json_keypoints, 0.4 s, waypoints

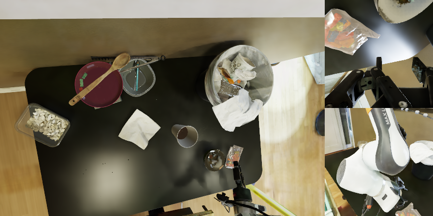R 397 -402 128, 71 -30 -64, 66 58 47, 50. Camera 760 121 840, -6 -20 -98, -5 -98 21
{"arm": {"points": [311.8, -366.2, 204.8, 373.8, -422.3, 111.8, 420.4, -381.6, 144.9]}}

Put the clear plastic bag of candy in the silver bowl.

{"arm": {"points": [338.4, -390.7, 229.4, 364.5, -427.8, 105.9, 449.4, -432.2, 172.3]}}
